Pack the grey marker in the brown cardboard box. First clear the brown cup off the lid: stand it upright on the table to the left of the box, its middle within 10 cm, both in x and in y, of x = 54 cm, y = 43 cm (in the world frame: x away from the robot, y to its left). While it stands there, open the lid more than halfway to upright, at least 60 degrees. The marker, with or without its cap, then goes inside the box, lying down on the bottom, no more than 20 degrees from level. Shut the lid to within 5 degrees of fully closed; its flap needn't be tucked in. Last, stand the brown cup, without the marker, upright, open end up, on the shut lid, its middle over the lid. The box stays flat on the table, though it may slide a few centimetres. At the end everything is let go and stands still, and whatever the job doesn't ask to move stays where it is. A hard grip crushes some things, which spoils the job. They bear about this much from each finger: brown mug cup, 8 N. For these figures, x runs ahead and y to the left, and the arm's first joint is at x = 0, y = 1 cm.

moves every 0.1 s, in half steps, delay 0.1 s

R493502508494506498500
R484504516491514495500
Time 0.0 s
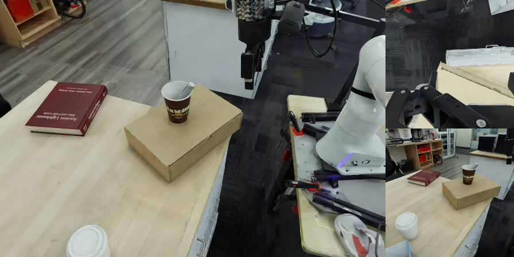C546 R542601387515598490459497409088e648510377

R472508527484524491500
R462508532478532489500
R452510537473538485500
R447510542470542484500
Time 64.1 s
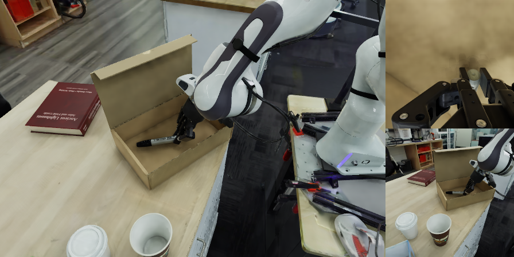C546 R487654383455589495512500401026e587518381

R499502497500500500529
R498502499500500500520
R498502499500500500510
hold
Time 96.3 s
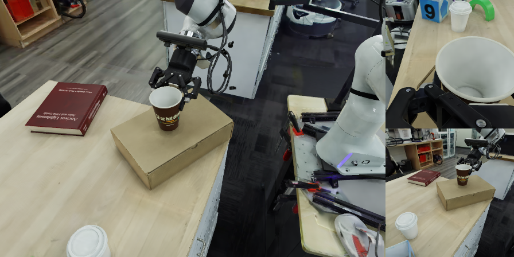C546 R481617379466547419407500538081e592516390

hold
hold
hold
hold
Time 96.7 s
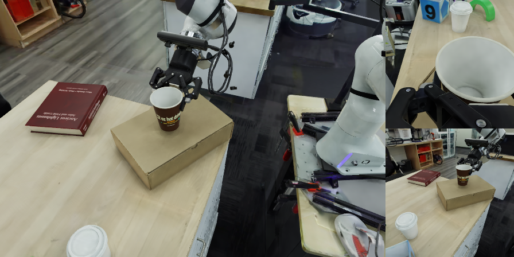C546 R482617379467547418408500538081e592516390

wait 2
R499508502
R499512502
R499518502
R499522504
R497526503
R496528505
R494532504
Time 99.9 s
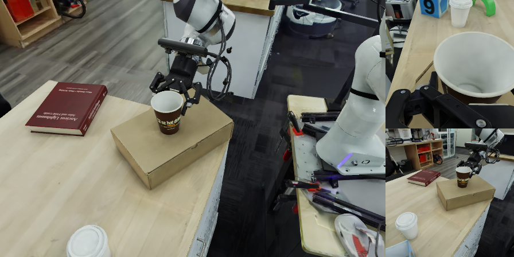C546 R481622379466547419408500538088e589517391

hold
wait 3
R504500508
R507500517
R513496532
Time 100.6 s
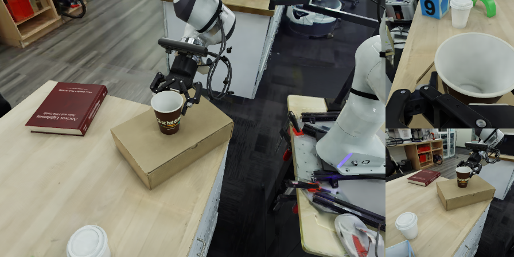C546 R482621380466547418408500538088e589517391

R520494542
R526486555
R533478566
R539464574504496499500
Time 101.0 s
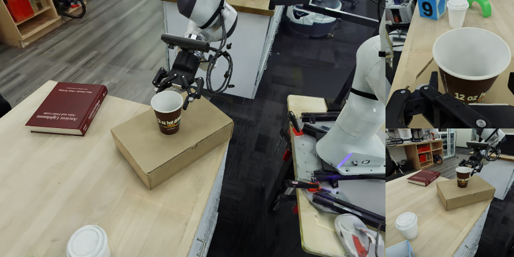C546 R483620385464545418409501540088e590517393

R544450577506496500500
R546438574506496500500
R545430569505496497500
R542432558505496497500
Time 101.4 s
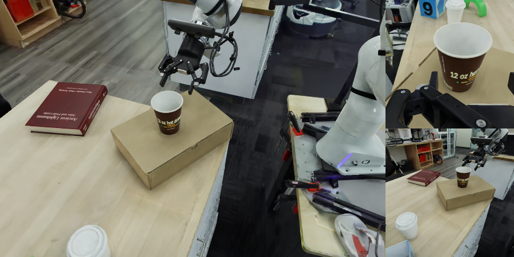C546 R487614397464545418408499540088e593516395

R536440550506496496500
R531460529504496495500
R523478514504496493500
R518492502504496493500
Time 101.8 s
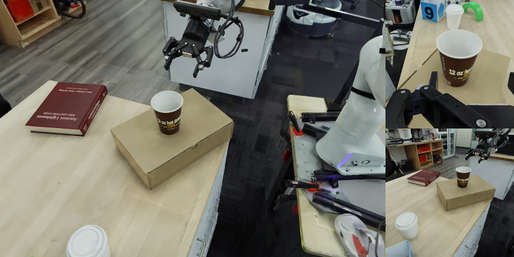C546 R490606404464544418408498540088e596515396

R517498499504496493500
R515500499504498493500
R515500501504498493500
R513498500504498495500
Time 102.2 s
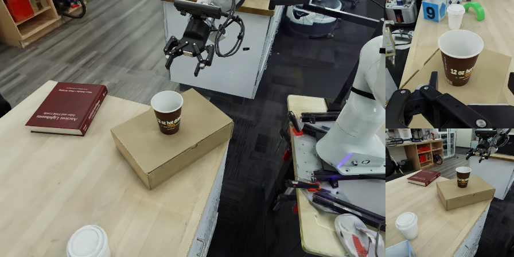C546 R491606405465545418408499539088e597514396

R509494499
R504494499
hold
hold
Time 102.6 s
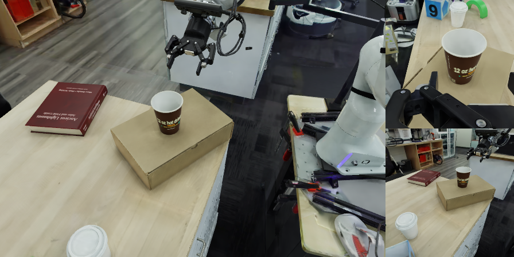C546 R492605405466547418408500538088e598514396

R501504498
R500506500
R500506500
R500506500
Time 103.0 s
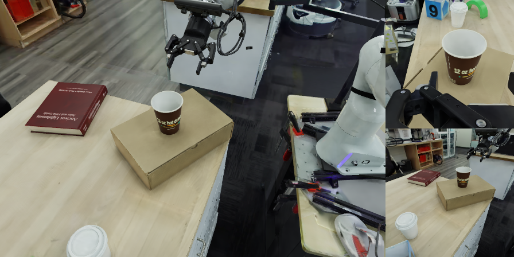C546 R492605405466547418408500538088e598514396

R500504500
R500504500
hold
hold
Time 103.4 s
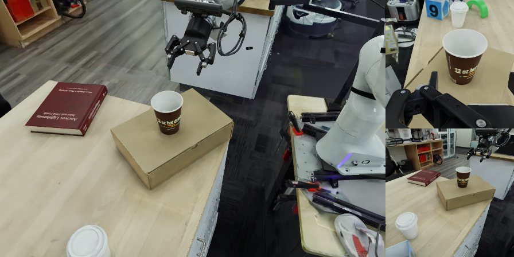C546 R492605404466547418408501538088e598514396

hold
hold
hold
hold
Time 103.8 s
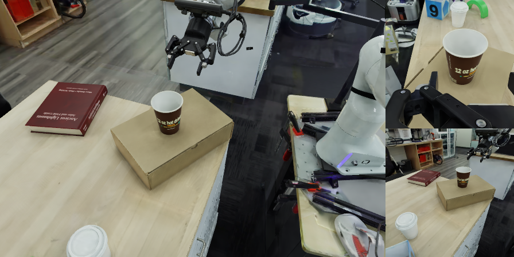C546 R492605404467547418408501538088e598514396

hold
hold
hold
hold
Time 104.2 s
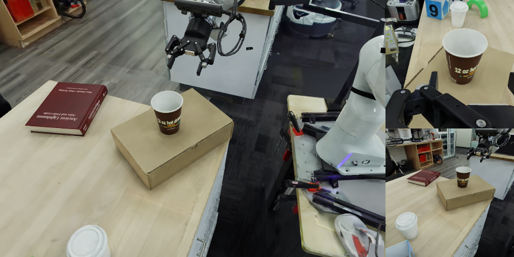C546 R492605404466547418408501538088e598514396

done
